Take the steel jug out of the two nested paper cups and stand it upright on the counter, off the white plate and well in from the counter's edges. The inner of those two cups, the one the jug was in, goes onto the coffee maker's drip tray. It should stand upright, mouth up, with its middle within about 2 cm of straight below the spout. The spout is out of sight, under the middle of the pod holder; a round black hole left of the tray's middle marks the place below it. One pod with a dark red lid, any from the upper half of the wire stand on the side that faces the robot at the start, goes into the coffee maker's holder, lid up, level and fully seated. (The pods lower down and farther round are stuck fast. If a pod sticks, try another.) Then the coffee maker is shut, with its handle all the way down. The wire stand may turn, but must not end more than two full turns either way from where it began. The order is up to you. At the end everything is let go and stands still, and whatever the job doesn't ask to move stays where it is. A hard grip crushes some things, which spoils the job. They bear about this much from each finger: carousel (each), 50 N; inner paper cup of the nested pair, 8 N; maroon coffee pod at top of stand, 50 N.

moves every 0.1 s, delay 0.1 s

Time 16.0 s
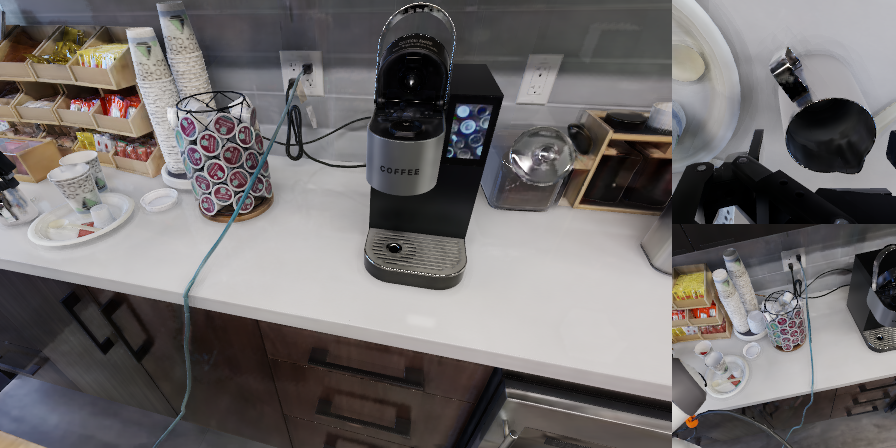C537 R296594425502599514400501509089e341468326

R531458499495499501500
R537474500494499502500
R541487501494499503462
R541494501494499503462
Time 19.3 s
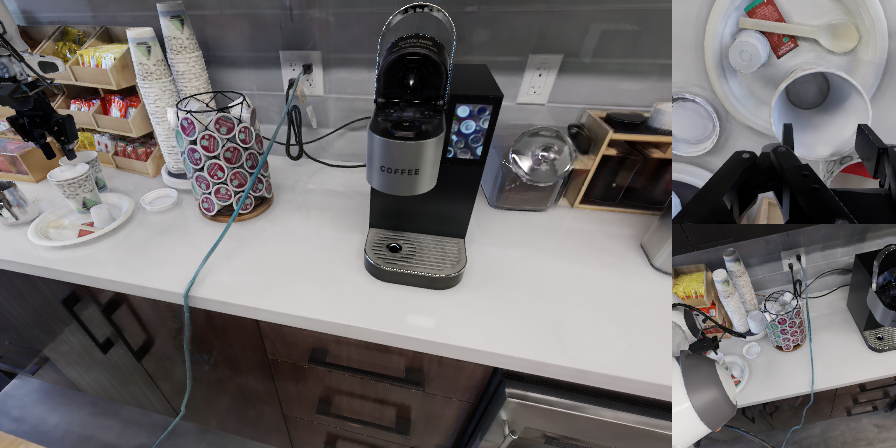C537 R339579429499600500401499511051e353463321

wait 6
R499511499
R498520500
R498527500
R498530501
R499529502
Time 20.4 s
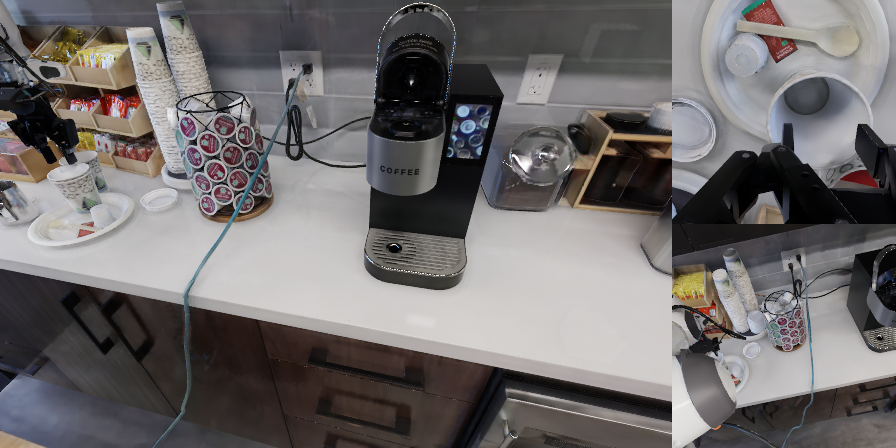C537 R339583428499600498401499511051e353464322

R500525502
R500520502
R501516502
R501514502
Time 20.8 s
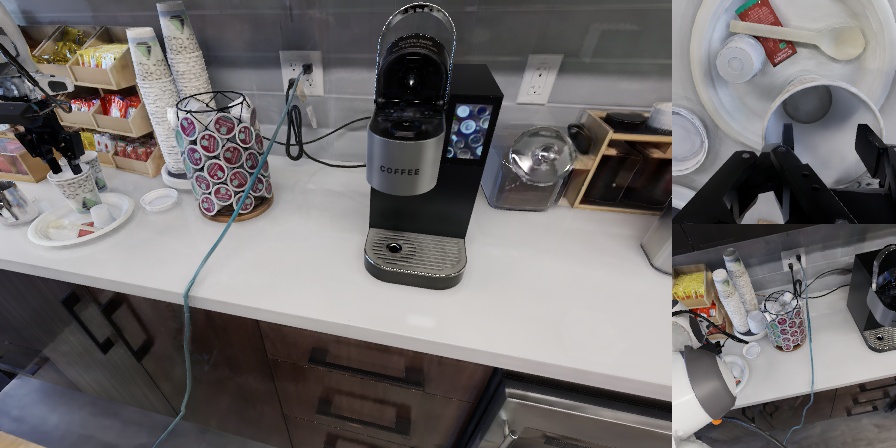C537 R338589428499600498401499511051e353466325

R501513502
R501513501
R501513501
R501511501
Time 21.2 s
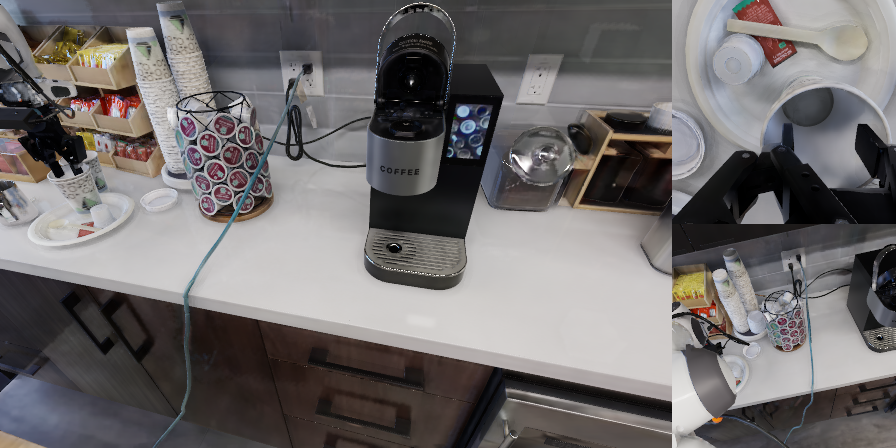C537 R338592428498600498401499511051e353467327

R501508501
R501506501502500498500
R501505501502500498500
R502505501502500498500
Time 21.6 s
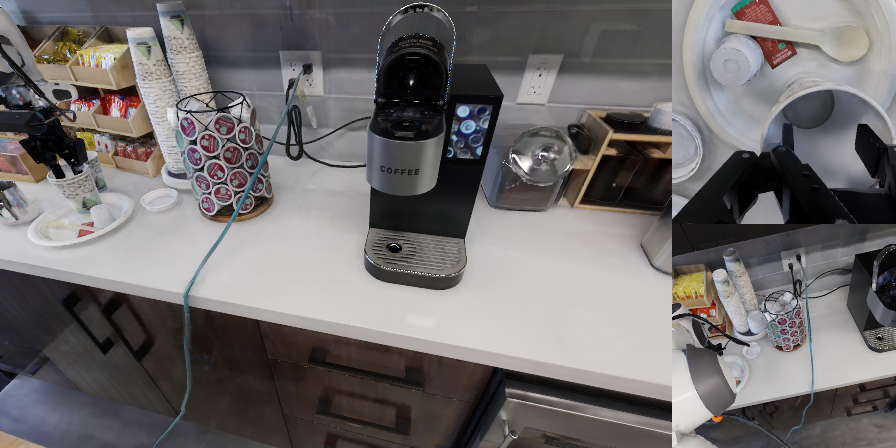C537 R338593428498600498401499511051e353467327

R502505501502500498500
R502505501
R502504501
R501502500
hold
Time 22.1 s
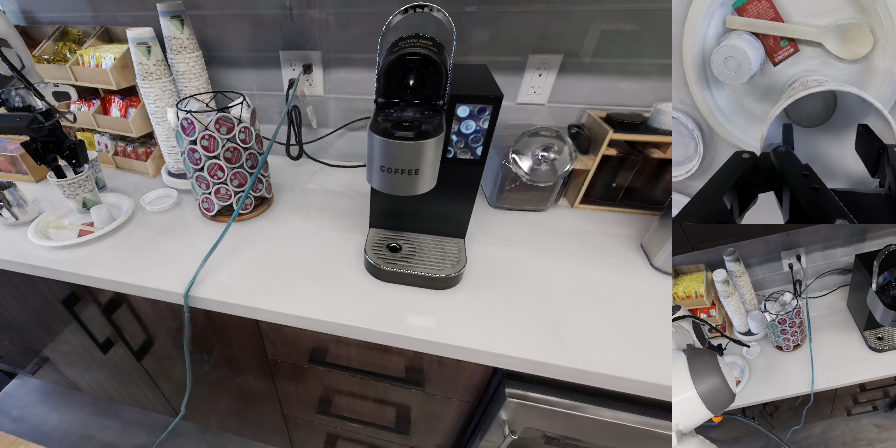C537 R338594429500600499401500511051e353468327

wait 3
R500495500
R500490500
R500471500
R500453500
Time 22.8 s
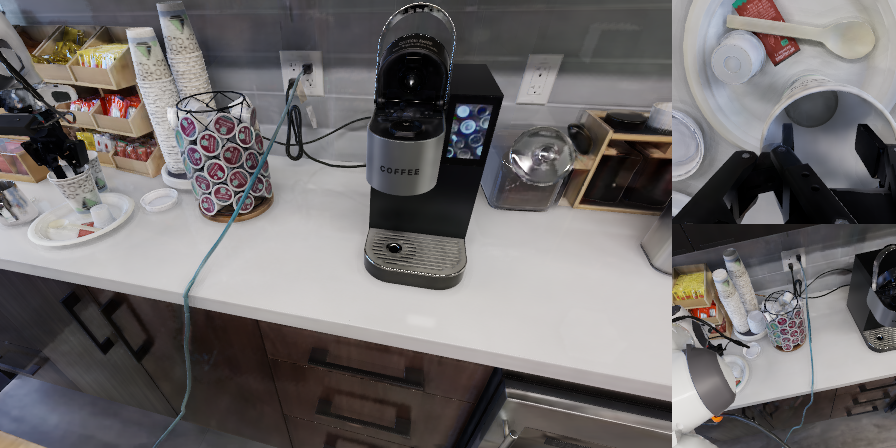C537 R338594429500600500401500511051e352467327

R500435499
R499424497
R498421495
R495422494
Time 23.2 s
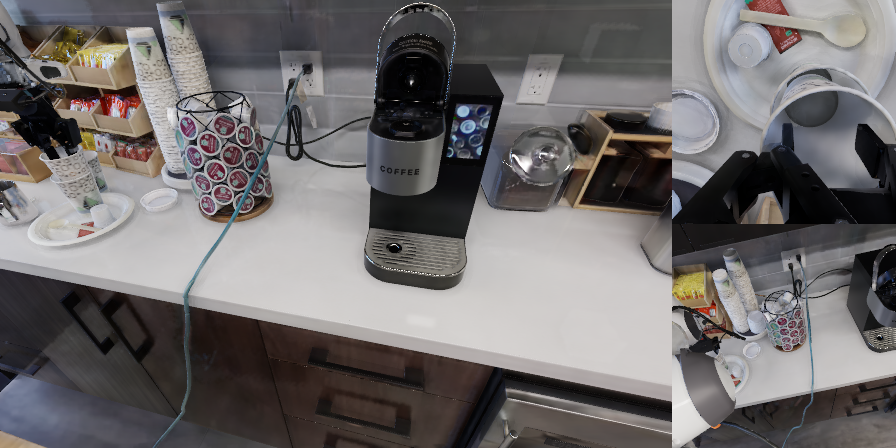C537 R340580430502600501401502511051e352464322

R493444494498499503500
R492466494498499503500
R492485494498499504500
R492494495497499504500
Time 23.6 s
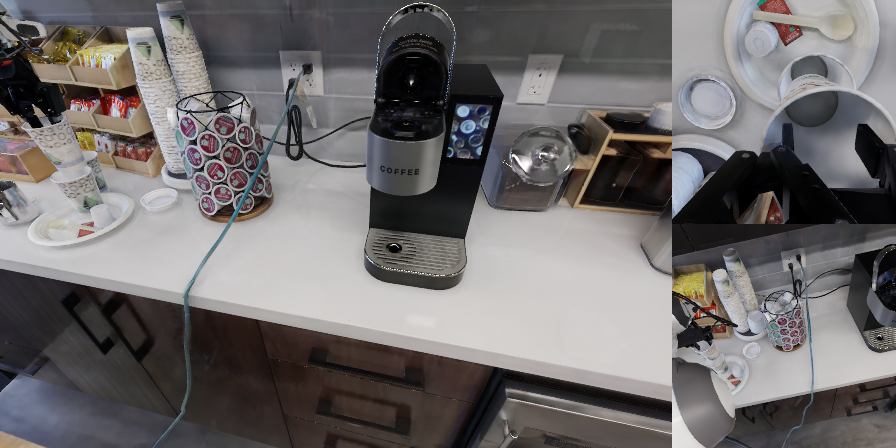C537 R340564430503600502401503512051e352460315

R492496495497499504500
R492496495497499504500
R494495497498498503500
R496495499499498502500
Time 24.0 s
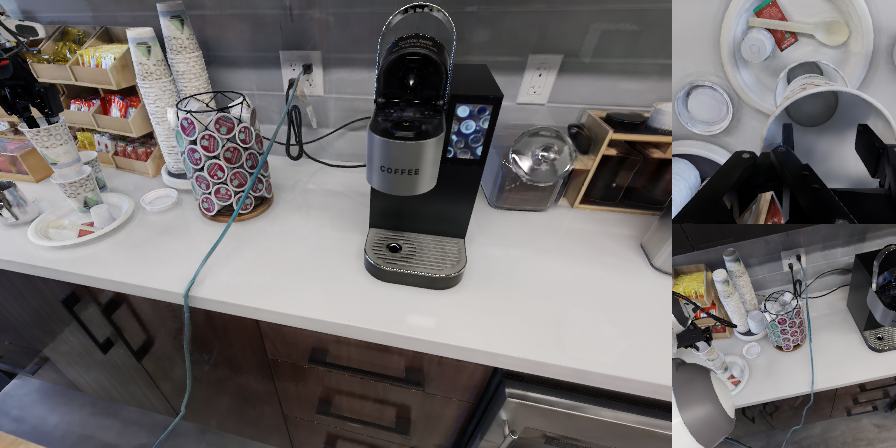C537 R339564429501600500401501512051e352460315

R499495500
R500497501
R502498500
hold
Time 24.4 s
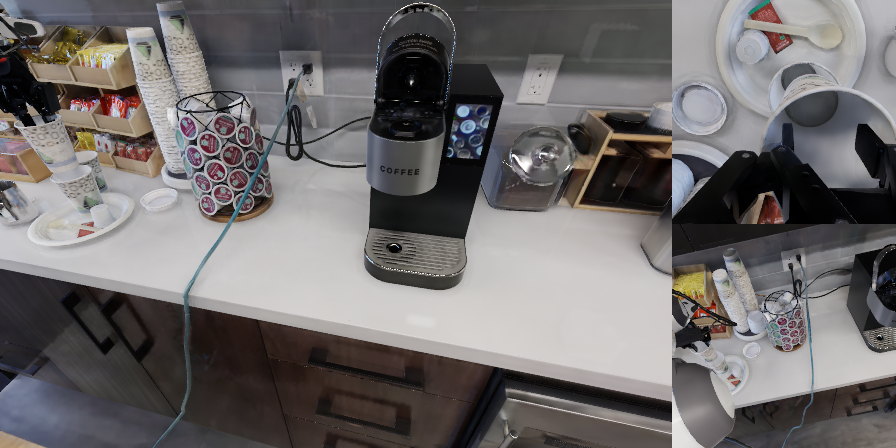C537 R338563429500600500401500511051e352460315

hold
hold
hold
hold
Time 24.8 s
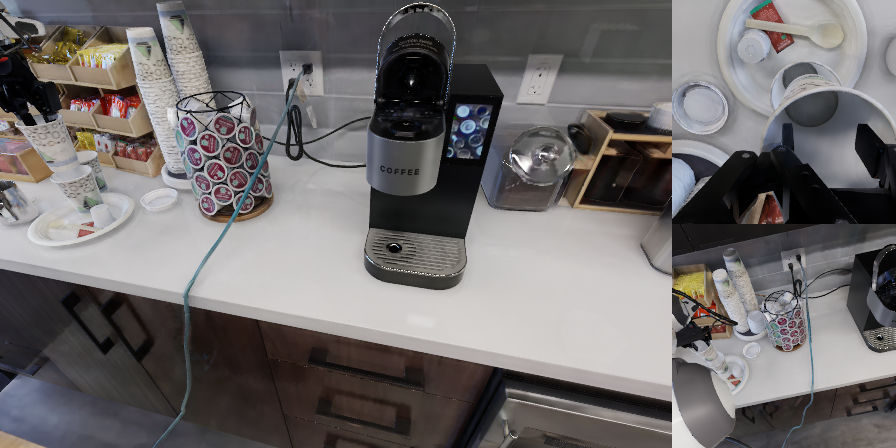C537 R338563429500600500401500511051e352460315

hold
R513500492500505500500
R526500484500511500500
R537501476500515500500
R531500478500514499500
R532500475501515499500
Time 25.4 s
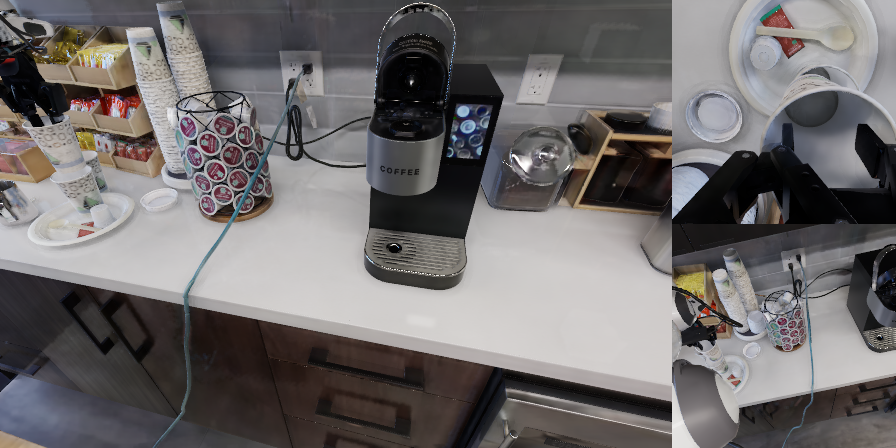C537 R345563427499600499402500518051e353459313

R532500474501516499500
R536500472502518500500
R529500478502515500500
R531500478503516499500
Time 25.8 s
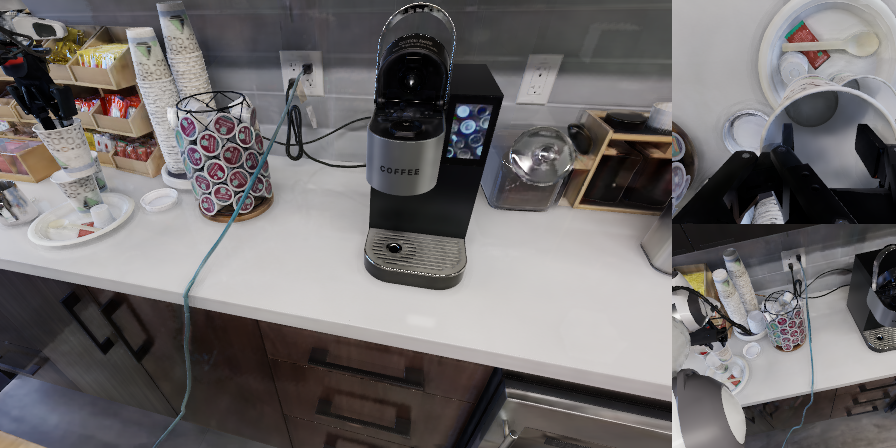C537 R355563420499600497405500530051e355457308

R532501478503517499500
R536502475503519499500
R528502481503515499500
R530501480503515499500
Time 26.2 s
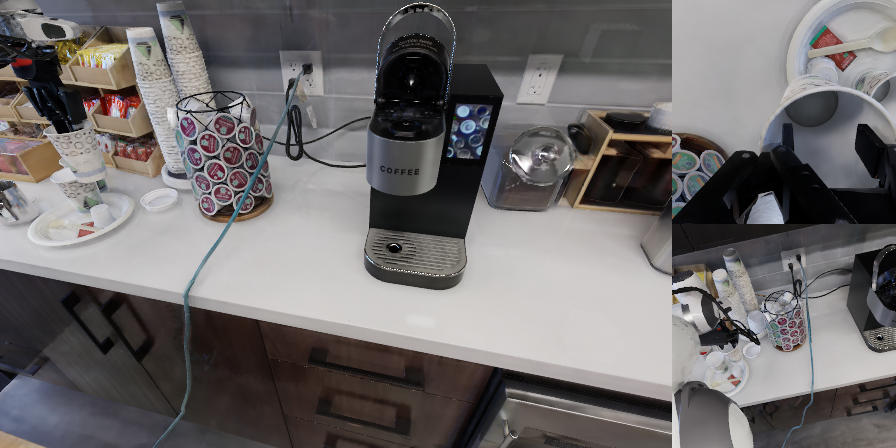C537 R365562414500600497410501544051e356455303

R531501479503516499500
R536501476503518499500
R528501481503515499500
R530500481503516499500
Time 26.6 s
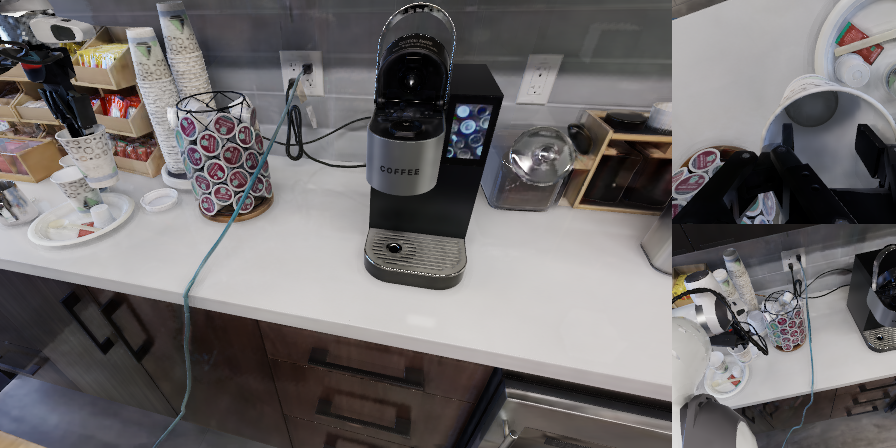C537 R375563408500600497417501555051e356454299

R531500480503517499500
R536501477503519499500
R528501482503515499500
R530501481503515499500
